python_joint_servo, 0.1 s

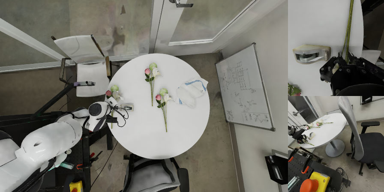R joints 32 44 1 -134 -26 178 -26, 359 282 16, 0 1 -100, -99 10 0, 32. Camera 622 292 961, 0 7 -100, 100 -8 0
arm.servo_j([0.562, 0.770, 0.012, -2.338, -0.456, 3.110, -0.448])
arm.gripper.move(0.032)

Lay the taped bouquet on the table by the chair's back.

arm.gripper.move(0.000)
